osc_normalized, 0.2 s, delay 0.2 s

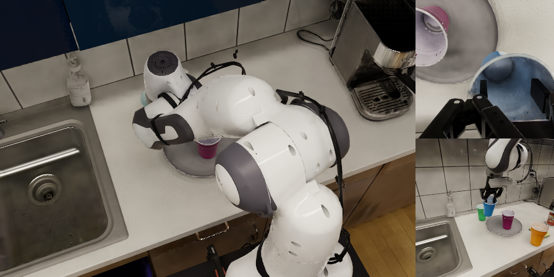R 558 99 336, 23 0 -97, 2 100 1, 53. Camera -188 245 1427, 50 -19 -85, -35 -94 0

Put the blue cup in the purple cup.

[-0.044, -0.146, 0.043, 0.001, 0.038, -0.005, -0.24]
